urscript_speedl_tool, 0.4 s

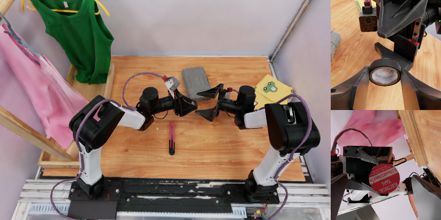R 132 715 457, -89 17 43, -2 91 -41, 87. L 101 708 448, 95 1 30, 28 -40 -87, 41. Camera 854, -2 86 51, 100 2 0

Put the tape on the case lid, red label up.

speedl(in_tool([-0.021, 0.005, 0.016, -0.02, -0.03, 0.00]), a=5) # right
rq_move(0) # right
speedl(in_tool([0.000, 0.000, 0.000, 0.00, 0.00, 0.00]), a=5) # left
rq_move(255) # left
